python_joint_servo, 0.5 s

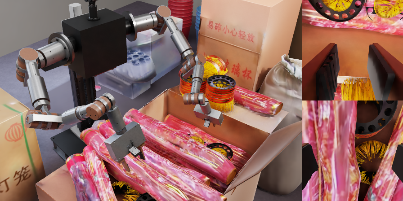R joints -24 62 75 -64 37 105 15, 691 -353 1001, 33 13 -93, 2 -99 -13, 72. L joints -144 -87 158 -48 -39 106 22, 557 313 769, -10 51 -86, -97 -23 -3, 26. Camera 1494 -998 1998, -61 56 -56, 67 74 0
right.servo_j([-0.427, 1.078, 1.307, -1.122, 0.650, 1.830, 0.254])
right.gripper.move(0.072)
left.servo_j([-2.520, -1.523, 2.757, -0.832, -0.681, 1.852, 0.392])
left.gripper.move(0.026)

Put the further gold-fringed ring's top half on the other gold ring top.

left.servo_j([-2.337, -1.648, 2.741, -0.565, -0.439, 1.570, 0.561])
